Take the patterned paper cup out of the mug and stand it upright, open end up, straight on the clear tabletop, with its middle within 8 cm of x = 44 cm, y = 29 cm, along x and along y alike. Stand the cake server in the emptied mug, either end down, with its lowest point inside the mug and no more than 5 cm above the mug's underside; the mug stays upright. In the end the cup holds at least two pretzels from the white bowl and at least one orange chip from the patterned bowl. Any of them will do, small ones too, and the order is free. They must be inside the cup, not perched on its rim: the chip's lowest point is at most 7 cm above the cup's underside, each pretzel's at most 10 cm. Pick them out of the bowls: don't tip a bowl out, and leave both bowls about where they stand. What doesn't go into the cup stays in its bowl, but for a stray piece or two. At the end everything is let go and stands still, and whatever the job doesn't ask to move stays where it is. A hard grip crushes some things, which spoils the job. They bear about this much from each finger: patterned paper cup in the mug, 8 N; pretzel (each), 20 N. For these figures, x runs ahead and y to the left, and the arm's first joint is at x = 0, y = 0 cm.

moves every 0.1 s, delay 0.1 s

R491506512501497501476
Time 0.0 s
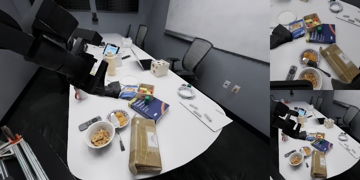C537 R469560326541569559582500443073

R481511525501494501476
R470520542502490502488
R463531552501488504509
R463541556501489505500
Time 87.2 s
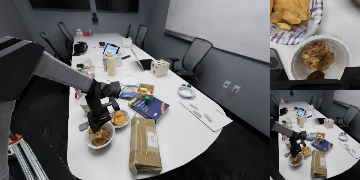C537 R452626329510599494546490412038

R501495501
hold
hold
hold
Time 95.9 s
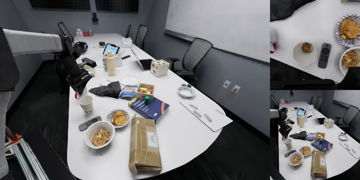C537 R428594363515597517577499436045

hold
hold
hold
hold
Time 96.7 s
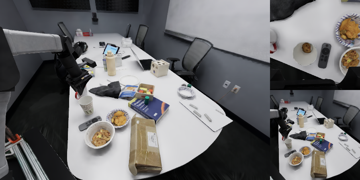C537 R428594363515597517577499436045

done
